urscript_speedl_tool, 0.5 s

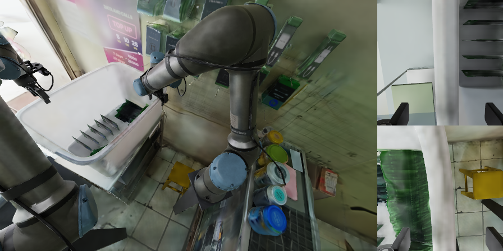R -86 678 662, 0 100 1, 89 0 -46, 88. L -695 675 567, 0 100 0, 89 0 -45, 87. Camera 663, 15 80 59, 98 -19 0

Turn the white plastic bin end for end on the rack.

speedl(in_tool([-0.001, -0.002, 0.014, 0.00, 0.00, 0.00]), a=5) # right
rq_move(0) # right
speedl(in_tool([0.000, 0.000, 0.010, 0.00, 0.00, 0.00]), a=5) # left
rq_move(0) # left
